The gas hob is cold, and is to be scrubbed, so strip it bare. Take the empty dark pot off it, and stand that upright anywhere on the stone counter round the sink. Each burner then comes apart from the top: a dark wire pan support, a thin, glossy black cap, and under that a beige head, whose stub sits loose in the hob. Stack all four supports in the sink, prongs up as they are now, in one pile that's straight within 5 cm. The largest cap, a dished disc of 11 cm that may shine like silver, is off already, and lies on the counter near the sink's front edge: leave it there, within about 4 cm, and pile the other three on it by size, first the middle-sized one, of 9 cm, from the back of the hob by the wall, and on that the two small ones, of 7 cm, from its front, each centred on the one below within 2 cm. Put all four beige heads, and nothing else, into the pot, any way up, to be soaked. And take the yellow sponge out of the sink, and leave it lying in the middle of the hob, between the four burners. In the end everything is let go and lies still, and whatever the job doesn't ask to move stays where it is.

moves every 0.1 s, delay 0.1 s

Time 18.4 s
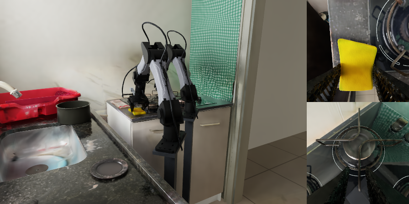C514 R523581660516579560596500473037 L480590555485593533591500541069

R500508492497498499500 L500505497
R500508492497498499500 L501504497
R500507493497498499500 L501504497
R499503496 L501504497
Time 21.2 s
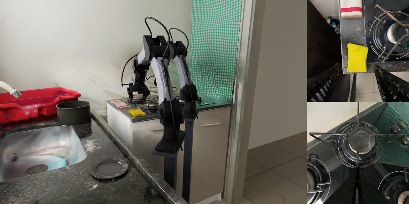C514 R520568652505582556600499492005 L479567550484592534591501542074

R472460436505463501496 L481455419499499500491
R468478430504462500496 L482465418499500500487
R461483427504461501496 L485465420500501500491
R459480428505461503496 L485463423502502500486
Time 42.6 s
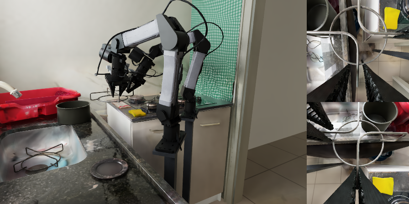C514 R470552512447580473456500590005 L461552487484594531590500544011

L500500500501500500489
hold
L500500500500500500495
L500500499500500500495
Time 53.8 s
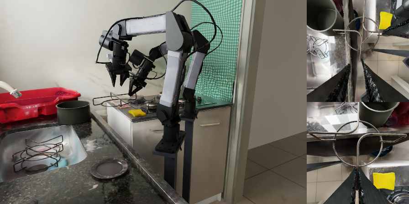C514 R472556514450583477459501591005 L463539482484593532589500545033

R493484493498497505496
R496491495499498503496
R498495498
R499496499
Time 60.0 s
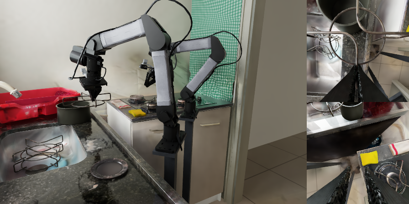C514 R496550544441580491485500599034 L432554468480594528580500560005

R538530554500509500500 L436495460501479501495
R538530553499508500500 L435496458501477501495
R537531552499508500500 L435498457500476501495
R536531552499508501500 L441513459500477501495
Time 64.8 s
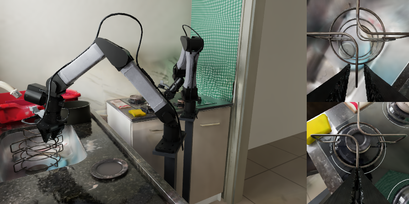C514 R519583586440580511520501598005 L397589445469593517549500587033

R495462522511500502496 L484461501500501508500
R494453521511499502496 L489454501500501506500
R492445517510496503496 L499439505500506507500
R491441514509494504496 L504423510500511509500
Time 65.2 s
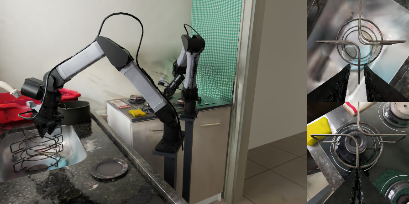C514 R520577587442581512520499598005 L394583445468593517549501587033

R479441490507488504496 L529421521500515507500
R467443466505483504496 L550427532500518505500
R456454445504481505496 L570443541500520502500
R453466440504483506496 L579461543501520499500
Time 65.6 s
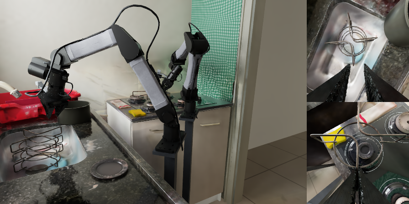C514 R514563578442582503507502600005 L405563451469593521560502580033

R453475437502486505496 L580471540501518498500
R456484432497489503496 L578472538500517498500
R457487434497491502496 L576470538501517500500
R457486437497493502496 L575469538501517501500
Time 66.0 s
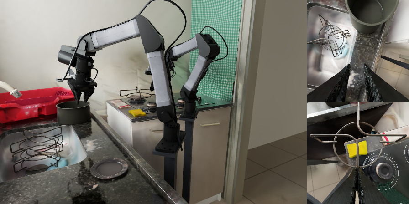C514 R496557551442581488479499598005 L433551466477594527576500565033

R457486438497494501496 L575470536501516500500
R457486440497495501496 L574472535501515500500
R453484442498495502496 L561478527501511500500
R448478444499494504496 L550484520500508500500
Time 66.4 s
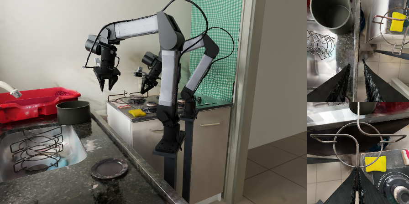C514 R484558527449583477462502592005 L456540480483593532588500547033

R452475453499496505496 L530493508
R458475462499497506496 L516499501
R470477481500500507496 L507502495499497500500
R478478493500502508496 L506502494
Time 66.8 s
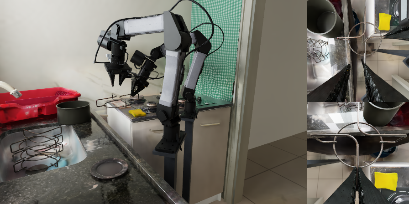C514 R475557513453584473455503589005 L462538483485593533590500543033

R484479500499503508496 L507502494
R484479500499502508496 L506501495
R485479500499501508496 L504500496
R485479500499500508496 L503501498
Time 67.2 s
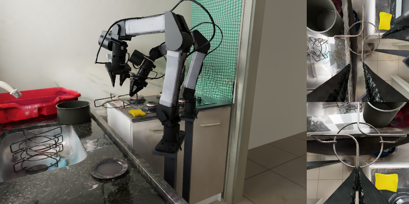C514 R473556512451583474456502590005 L463538482484593533590500545033

R488483499499500506496 L502501498
R494490500500500504496
R497496500
R499498500
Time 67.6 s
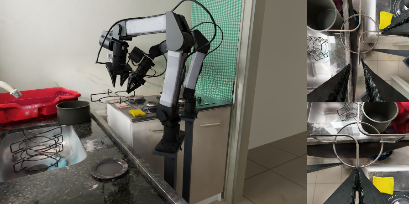C514 R470552512447581474456501590005 L463539482484593532589500545033

hold
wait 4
L497510508
L493520517
L492528520500501499500
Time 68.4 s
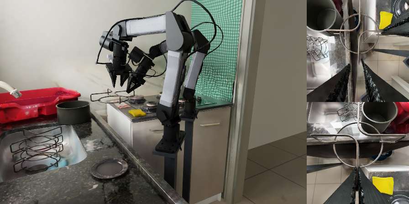C514 R470552512447581474456500590005 L463540484482593533590501544033

L493534517498500497500
L496535509498500497500
L497532505
L498522502
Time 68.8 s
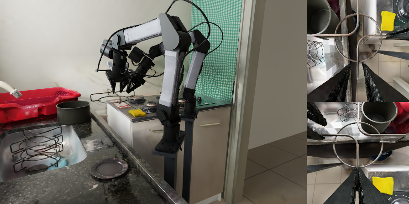C514 R470552512447581474456500590005 L461549488483593533590501543033

L498513502
L497507503
L497506503
L497506503
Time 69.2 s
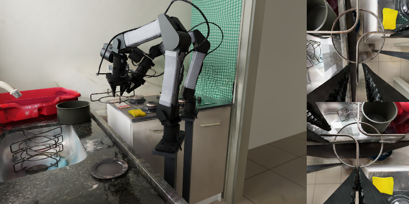C514 R470552512447581474456500590005 L461552488484593533590500544033

L498505502
L499503501
hold
hold
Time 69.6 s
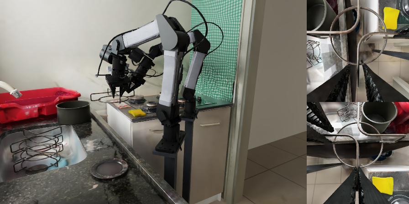C514 R470552512447580474456500590005 L461553488484593532590500544033

hold
L500500500499500500466
L500500500499500500466
L500500500500500500490
L499500500500500500495
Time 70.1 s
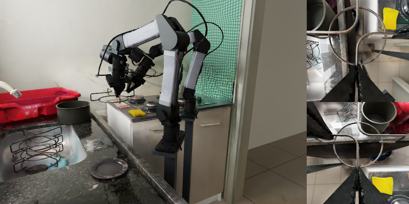C514 R470552512446580474457500590005 L461553489485593533590499544005

L499500500500500500495
L499500500500500500495
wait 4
R501500500499500499530
R501500500499500499530
R501501500499500499519
R502505501 L501494501
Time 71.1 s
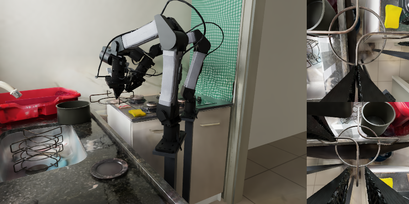C514 R469550511445579473456500590034 L461554488485594530590500544005

R502506502 L501494501
R502506502 L501494501
R511502506 L501494501
R521497511 L501494501
R528491516 L489494494
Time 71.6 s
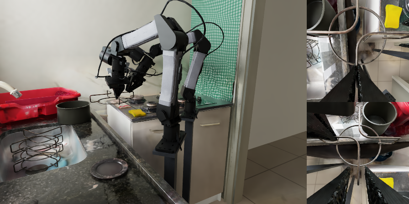C514 R472550512447580473456501590034 L461554488485594531590500544005

R530489519 L478495487
R531498522500512497509 L463496480
R531505525499525494509 L454497479501501501495
R525513530498537491513 L446500473500496500495
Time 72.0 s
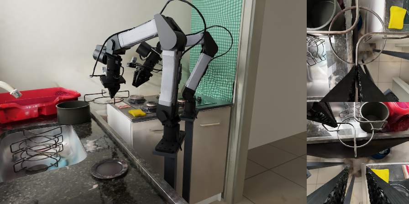C514 R481544517444579476463502593042 L452553481483594531588500548005

R518519536498544489509 L441501468501490500495
R510529538497548488513 L436500464501485501495
R505535539498549488509 L434501461501483500495
R501539539498550488513 L433501461501482500495
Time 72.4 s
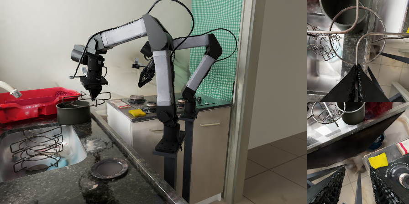C514 R485548527445584496504507600059 L432552468478594527579501561005

R498541538498550489510 L433503459501480499495
R498541538499550489514 L434504458501479499495
R499540538499550490509 L433506457501477499495
R498538539500550491513 L440523460500478499495
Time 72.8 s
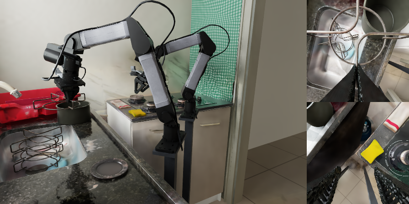C514 R483558534458590514543507590075 L413552456473593524566500575005

R496533539500550493509 L447540464500480499495
R493527539501549495512 L466550476499486498495
R493524538502547496508 L480550485499492498495
R497515528503534497500 L492533493499496498495
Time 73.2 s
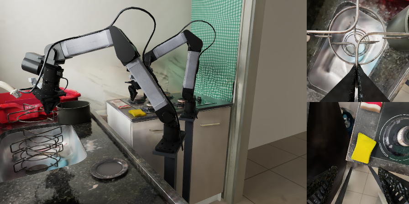C514 R481569543478594526579502561092 L397562447468593519552501585005

R502508519503522498500 L500524496500497496495
R503501513504512500500 L502519496500497496495
R503501511504507499500 L501518496500497496495
R504502510504505498500 L501518496499498496495
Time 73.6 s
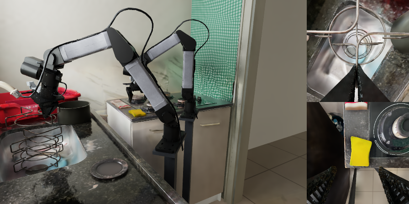C514 R480572546484594530590501544093 L396565446467593519551501586005

R504502510504504498500 L501517495499498497495
R503502508503503498500 L501515496499498497495
R502502506502502499500 L501510496
R501501503 L500504497
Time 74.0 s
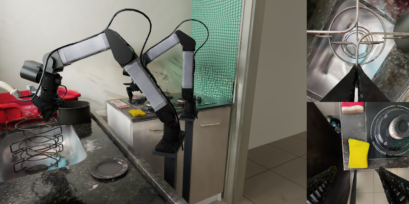C514 R481572549486593533591499541093 L396569445470594518550500587005

hold
hold
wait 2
R498513504 L500509501
R495526509500498499500 L501520501
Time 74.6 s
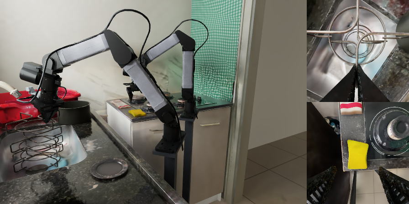C514 R481572550486593534592499540093 L396570445469594517549500587005

R496536511500497499500 L503524501
R503542509499495496500 L505523501
R505536504499495496500 L503518501
R505530500499496496500 L502516501
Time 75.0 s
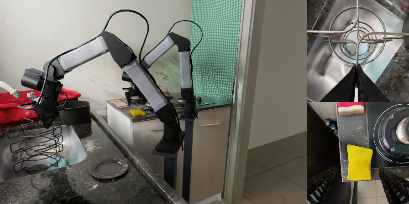C514 R478583554485592535592500540093 L396577445469594517549500587005

R505527497498496497500 L502511501
R505526497498497498500 L502507501
R507520496498497498500 L501504501
R507513495498497497500 L501502501
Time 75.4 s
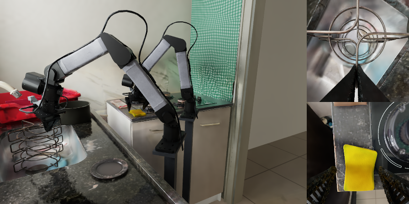C514 R478589555485593535591499541093 L397579445470594517549500587005

R505507496498497498500 L501502501
R504506496498498499500 L501503501
R504506496498498499500 L501502501
R503506496498498499500 L501502501
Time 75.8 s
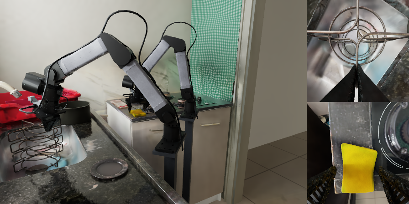C514 R478590554486593535591499541093 L397579445469594517549500587005

R503505496 L501502500
R502504497 L501502500
R502502498 L501502500
L501502500
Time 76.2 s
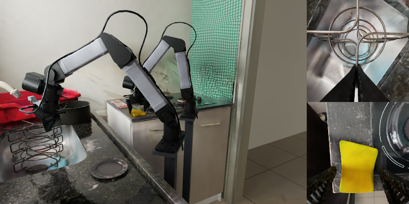C514 R479591554486593533591498542093 L397579445469594517549500587005

L501502501
L501502500
hold
R499500500500500500462 L501501500500500500529
R499500500500500500462 L501502500500500500529
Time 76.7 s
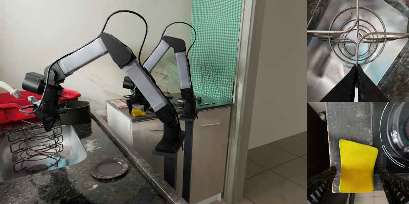C514 R479591553486593533590498543084 L397579445469594517549500587010

R499500500500500500481 L501501500500500499519
R499500500500500500487
R499500500500500500487 L499498500
R499500500500500500487 L499498500
R488485502501500505490 L491484501500500504500
R478471504502500511490 L482470501501500509500
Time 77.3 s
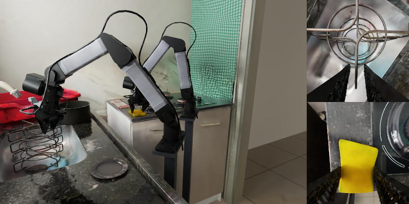C514 R479591553486593533590498543069 L397580445470594517549500587033

R477455506502500511490 L481459501501500509500
R480441508502500511490 L486453501501499507500
R501442529502501506490 L504444496501490505509
R521451550502502502490 L518437490501480504509
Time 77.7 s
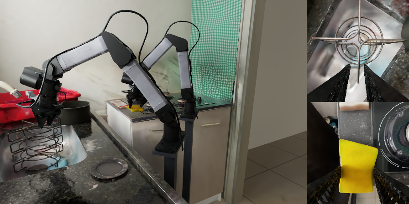C514 R476582555482593533591502542069 L395573445468593517549501587036

R535469567501501499490 L538440472500472504512
R536481570501498498490 L552451456500468504509
R535488570501496498490 L561470443499467502512
R533491569501494499490 L561482437499467501508
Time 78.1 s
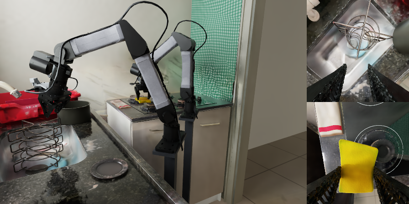C514 R491576580489594534594499534069 L411559435464593509522499598054

R529491571501493501490 L561486439499468501512
R526493573500493501490 L559485442498469503508
R526495572500493501490 L558483443498469504512
R525495573500493501490 L559484443497470504508
